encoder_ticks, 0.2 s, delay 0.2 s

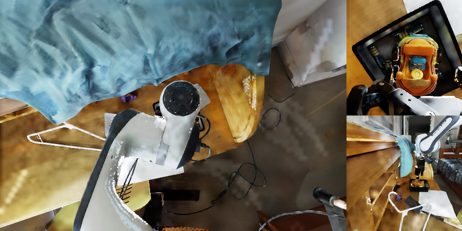R joints -5 27 -8 -111 5 137 -6, 605 -138 109, -1 0 -100, 16 99 0, 81. Camera 544 -123 773, 10 0 -99, 0 -100 0
1991,2356,1954,787,2106,3607,1979,81

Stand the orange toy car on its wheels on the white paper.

1982,2406,1965,791,2116,3665,1973,81
